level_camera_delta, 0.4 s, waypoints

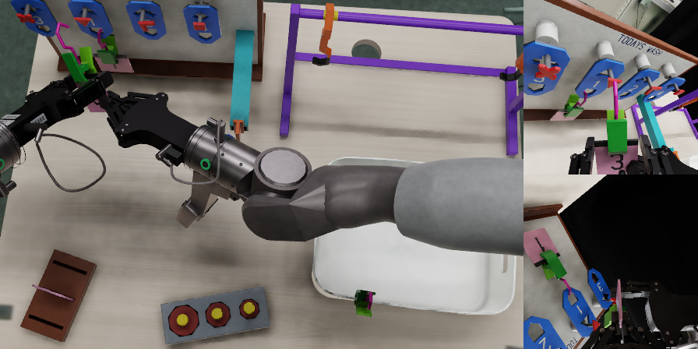R -199 773 329, -85 14 51, -51 -44 -73, 2. L -224 762 350, 52 45 72, 80 -56 -23, 55. Camera 975, 0 96 28, 100 0 0

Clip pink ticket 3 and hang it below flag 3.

R500500501500500500498 L500500500500500500485
